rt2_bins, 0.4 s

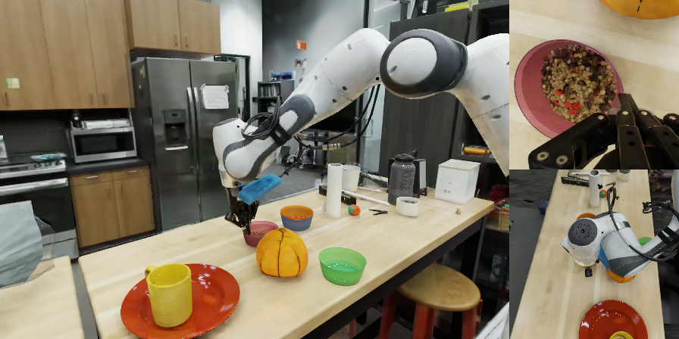R 640 176 61, 1 -19 -98, -19 96 -18, 2. Camera -49 645 463, 78 -57 -24, -59 -81 -2

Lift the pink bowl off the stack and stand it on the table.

0 128 128 128 127 129 128 255
